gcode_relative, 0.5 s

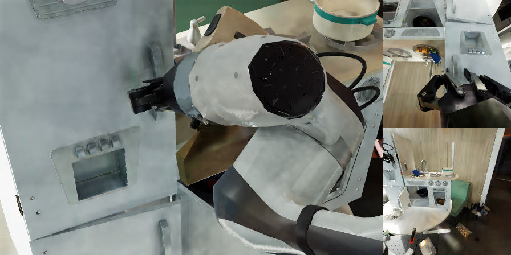R 545 153 159, 81 -11 -57, 13 99 -1, 51. Camera -43 503 670, 63 -43 -65, -57 -82 0

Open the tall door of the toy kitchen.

G91 G1 X-0.9 Y-2.8 Z-0.3 A0.4 B-0.1 C-2.1 S0.0
